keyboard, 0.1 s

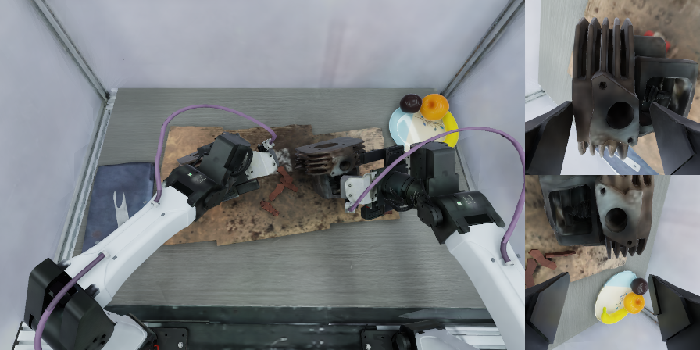R 246 638 317, -43 70 57, -9 -66 74, 87. L -106 672 356, 11 74 67, 36 60 -72, 79. Camera 842, -1 90 44, 100 1 0

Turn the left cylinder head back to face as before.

R> d4 r5 s9 e3 L> f1 w1 x40
